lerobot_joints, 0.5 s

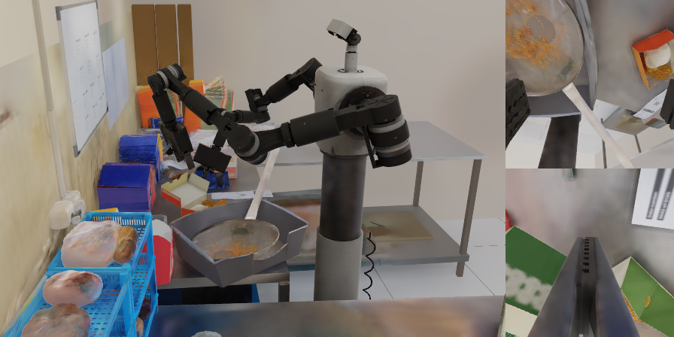R joints -48 47 41 -110 47 79 139, 525 -300 95, 43 19 -88, -90 1 -43, 0. L joints -161 -104 132 -52 -58 118 -80, 578 114 324, -28 -14 -95, 43 -90 0, 80. Camera 513 1715 877, -9 -93 -34, -99 10 0
{"right_j1.pos": -47.9, "right_j2.pos": 46.8, "right_j3.pos": 40.5, "right_j4.pos": -110.5, "right_j5.pos": 47.3, "right_j6.pos": 78.9, "right_j7.pos": 139.0, "right_grip.pos": 0, "left_j1.pos": -160.8, "left_j2.pos": -104.3, "left_j3.pos": 131.8, "left_j4.pos": -52.1, "left_j5.pos": -57.7, "left_j6.pos": 118.0, "left_j7.pos": -80.2, "left_grip.pos": 100}

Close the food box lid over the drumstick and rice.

{"right_j1.pos": -54.6, "right_j2.pos": 46.4, "right_j3.pos": 42.3, "right_j4.pos": -111.6, "right_j5.pos": 39.9, "right_j6.pos": 70.6, "right_j7.pos": 154.0, "right_grip.pos": 0, "left_j1.pos": -160.8, "left_j2.pos": -104.3, "left_j3.pos": 131.8, "left_j4.pos": -52.1, "left_j5.pos": -57.7, "left_j6.pos": 118.0, "left_j7.pos": -80.2, "left_grip.pos": 100}
